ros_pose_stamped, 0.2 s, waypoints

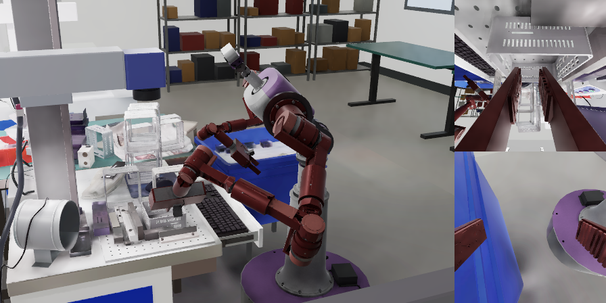R 158 -411 -83, -73 2 -69, 7 100 -4, 92. L 553 360 101, 19 -72 -67, 97 26 0, 17. Base. Camera 503 1870 841, -8 -94 -34, -100 9 0
right_pose: {position: {x: 0.1583, y: -0.4114, z: -0.0825}, orientation: {x: -0.038, y: -0.917, z: 0.005, w: 0.396}}
right_gripper: {position: 0.0920}
left_pose: {position: {x: 0.5531, y: 0.3601, z: 0.1006}, orientation: {x: 0.557, y: 0.725, z: -0.249, w: 0.320}}
left_gripper: {position: 0.0169}
base: {forward: 0.0000, left: 0.0000, turn_left: 0.000}

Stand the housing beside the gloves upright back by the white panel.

right_pose: {position: {x: 0.1582, y: -0.4113, z: -0.0826}, orientation: {x: -0.038, y: -0.917, z: 0.005, w: 0.396}}
left_pose: {position: {x: 0.5878, y: 0.3722, z: 0.0994}, orientation: {x: 0.552, y: 0.720, z: -0.258, w: 0.331}}
left_gripper: {position: 0.0153}
